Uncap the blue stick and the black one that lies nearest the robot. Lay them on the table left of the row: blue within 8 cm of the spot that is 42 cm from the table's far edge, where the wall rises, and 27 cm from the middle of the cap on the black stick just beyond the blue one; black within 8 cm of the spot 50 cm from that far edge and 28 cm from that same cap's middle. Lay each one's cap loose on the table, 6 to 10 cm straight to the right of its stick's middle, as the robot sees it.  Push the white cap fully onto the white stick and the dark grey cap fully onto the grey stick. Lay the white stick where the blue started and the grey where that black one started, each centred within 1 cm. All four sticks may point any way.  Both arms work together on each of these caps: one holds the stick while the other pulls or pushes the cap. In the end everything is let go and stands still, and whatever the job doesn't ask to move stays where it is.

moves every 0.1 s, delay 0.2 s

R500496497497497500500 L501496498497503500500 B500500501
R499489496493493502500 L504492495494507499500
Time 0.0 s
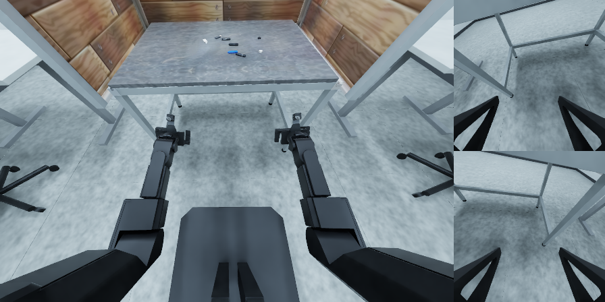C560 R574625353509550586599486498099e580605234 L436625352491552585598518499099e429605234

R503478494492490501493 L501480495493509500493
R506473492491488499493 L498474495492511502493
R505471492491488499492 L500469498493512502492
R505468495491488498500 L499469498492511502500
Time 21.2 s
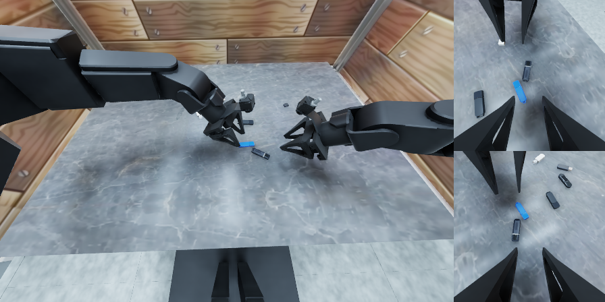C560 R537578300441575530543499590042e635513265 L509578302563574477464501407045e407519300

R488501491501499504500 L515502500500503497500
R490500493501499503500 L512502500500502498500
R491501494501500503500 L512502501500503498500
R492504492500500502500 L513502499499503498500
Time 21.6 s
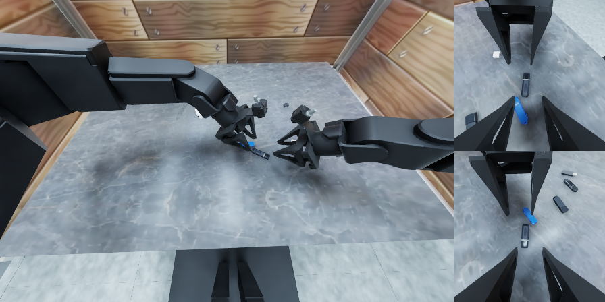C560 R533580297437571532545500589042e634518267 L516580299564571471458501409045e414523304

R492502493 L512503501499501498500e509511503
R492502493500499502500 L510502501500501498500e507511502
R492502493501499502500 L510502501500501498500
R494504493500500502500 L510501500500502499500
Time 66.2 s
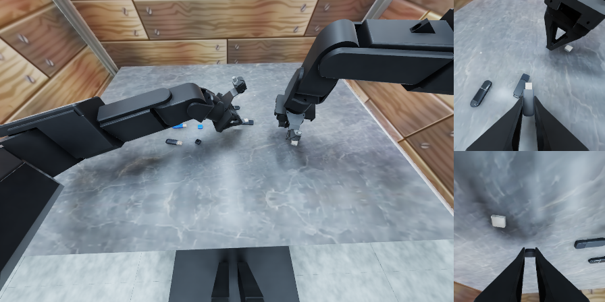C560 R544585321502599516402499519017e605511298 L509582323570567526534501406018e400549289

R503493491502481498490 L509497486500505499490
R501496489501480499490 L508497486500504500490
R502494491502481499490 L508497486500505500490
R502493494503482499490 L509497486500505499490
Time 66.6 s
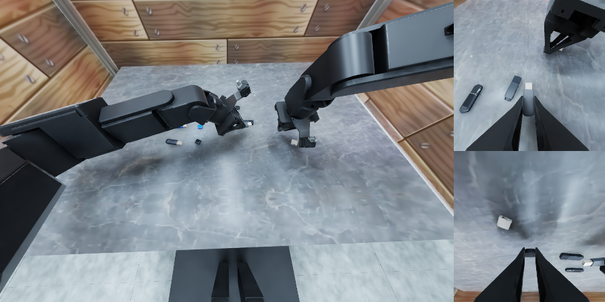C560 R543585317497599517401500488017e603496297 L511582320571567522529501404018e401549290

R502494492502482499490 L508497488501504499490
R502494492502482500490e512497490 L508497487501505499490
R501493493502481500490e516502490 L508498486500505500490
R499496491500483502490 L507498487500505500490
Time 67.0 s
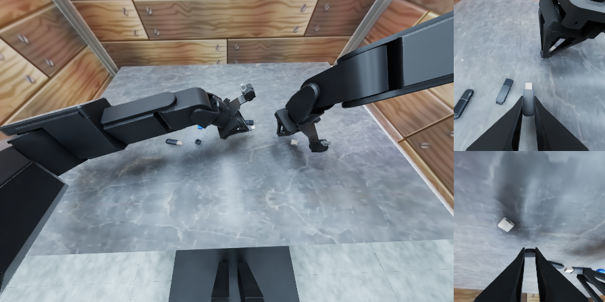C560 R542584313494598517409501459017e602490295 L514581316572567519524501403018e403549291

R498497490500482501490 L508497486500505499490e505506501
R500497491501482499490 L508497487500504499490e505507500
R501493496503482500490e516506490 L509497487500504499490
R500493496503482500490e520512489 L508493489501505499490
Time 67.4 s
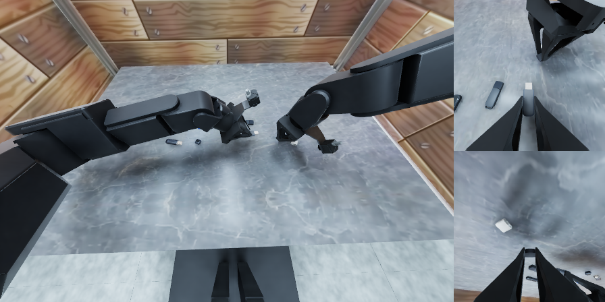C560 R540585308488599512424499435017e605490293 L516582311572568514519501402018e404550291

R497496492500485503490 L507493489501505499490
R495497492501482501490 L507494490501504499490
R498496495502481500490e512510493 L508494489501504499490
R499497495501482500490e516515492 L508495488501505499490
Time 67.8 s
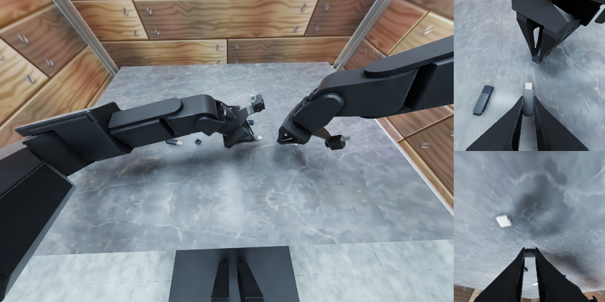C560 R539583305484598509446499416017e610492290 L518582307573567510514500401018e406552292

R496497496501485503490 L508496487501505499490
R498497498502483501490 L507497488501505499490
R497498499502482501490e509513496 L507500487501505499490
R498501501503483501490e510519497 L507505488501504500490
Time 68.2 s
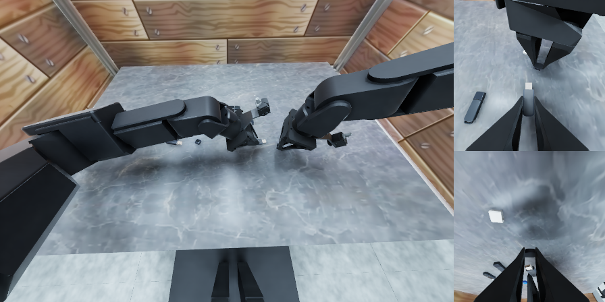C560 R538584299483598503474498404017e613496289 L521582303574567507509500400018e407553293

R496508500501489503490 L506509489500504500490
R500509503502493501490 L505510490500504499490
R500508504502495501490e505517500 L503510496
R500506502e506518498 L501507499
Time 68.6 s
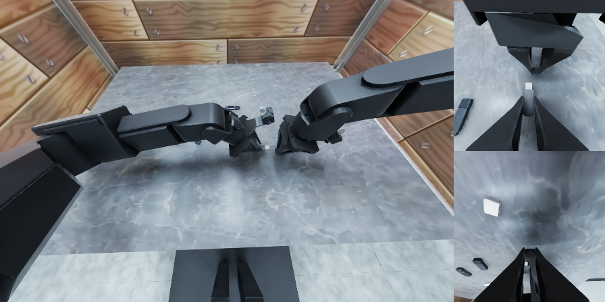C560 R537586297482598500497500400017e614501289 L523584299574567503503502400018e409554293

R498504504 L501506501
R501502508 L501506501
R501503508 L501509501
R501504505e505513498 L501508501
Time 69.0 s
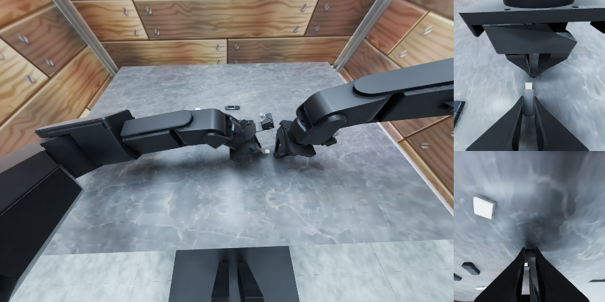C560 R537589296482598499502499400017e615506290 L523587298575566503502502400018e409555292

R501504505e505513497 L501506502
R500503505 L501505502
R501501506 L501503501
R502501505 L500502501
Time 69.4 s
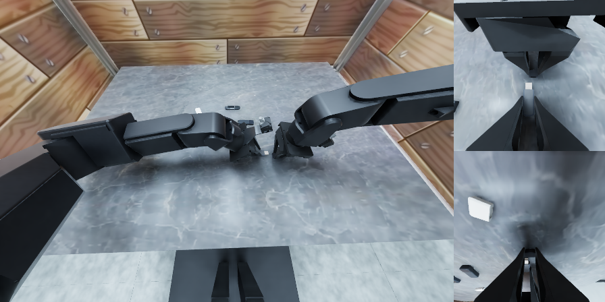C560 R537591296481598499502500400017e616510289 L523590298575566503502502400018e410557292

R502501505 L500502501
R502501505 L500502501
R502501506 L500502501
R502501505 L500502501
R502501506 L500502501
R502501505 L500502501
R502501505
R502501505
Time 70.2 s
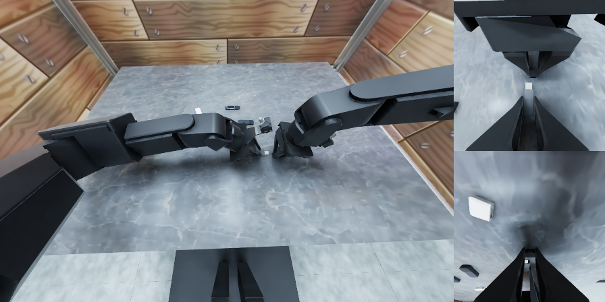C560 R537591296481598499503500400017e616510289 L524590298575566503502502400018e410557292

R501498504
R501496503
R498497504
R496497506
R494498507
R493498507
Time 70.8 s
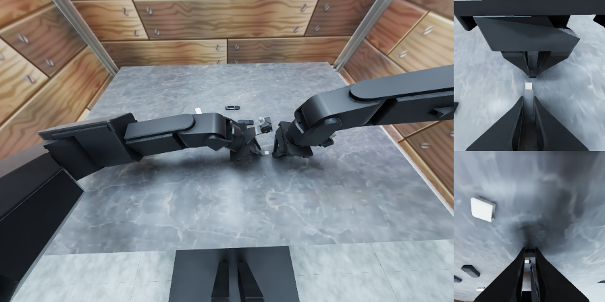C560 R537591296481598500502500400017e616510290 L524590298575566503502502400018e410557292

R496498506
R498499505
R499499505
R499499505
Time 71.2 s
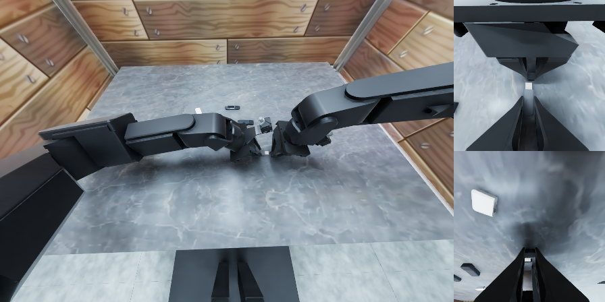C560 R535591297481598500502501400017e614510291 L524590298575566503502502400018e410557292

R499499505
R499499504
R499499503
R499499502
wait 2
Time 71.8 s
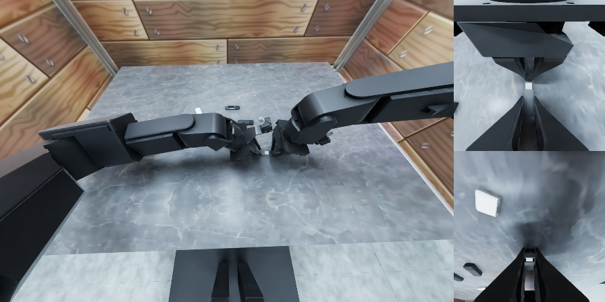C560 R535591298481598501501501400017e614510291 L524590298575566503502502400018e410557292

hold
R499500499
R498500498
R498500497
R498500497
hold
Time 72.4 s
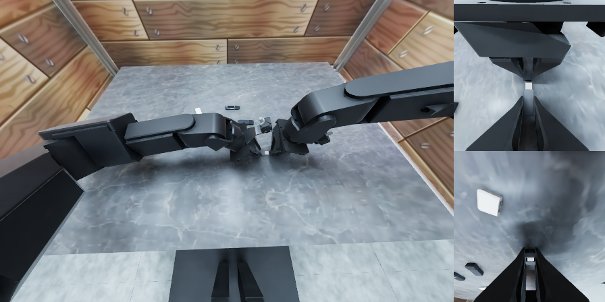C560 R535591299481598501501501400017e614510291 L524590298575566503502502400018e410557292

R499500498
hold
hold
hold
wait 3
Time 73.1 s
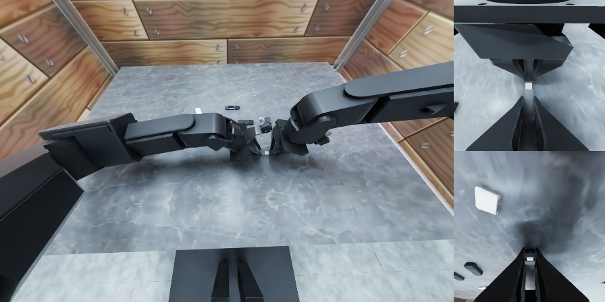C560 R534591298481598501501501400017e614510291 L524590298575566503502502400018e410557292

hold
R500501500
R500502500
R498502500
R497501500
R497501500
R497502501
R497501501
R496502502
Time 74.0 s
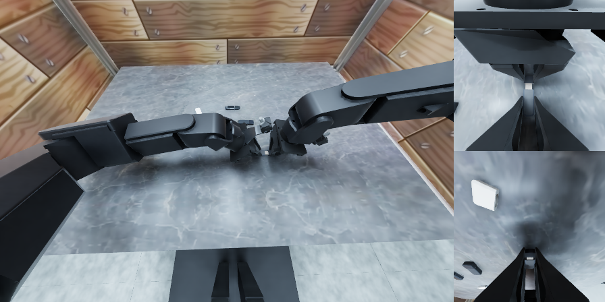C560 R533591298481598501501501400017e613510292 L524590298575566503502502400018e410557292

R494501501
R491501501
R494501501
R493501500
